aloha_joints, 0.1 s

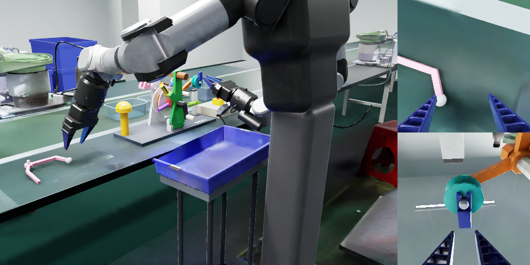R joints -6 -18 46 -82 123 60 -134, 425 -116 186, 96 5 27, -5 100 0, 28. L joints -29 63 -27 -80 47 61 50, 463 467 52, 41 21 -89, 34 -94 -6, 69. Camera -569 1004 473, 64 -69 -33, -73 -68 1
[-0.508, 1.093, -0.474, -1.399, 0.818, 1.062, 0.876, 0.66, -0.109, -0.321, 0.799, -1.430, 2.152, 1.048, -2.344, 0.27]

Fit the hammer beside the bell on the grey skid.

[-0.340, 1.125, -0.392, -1.504, 0.721, 0.959, 0.718, 0.67, -0.109, -0.321, 0.799, -1.430, 2.152, 1.048, -2.344, 0.27]
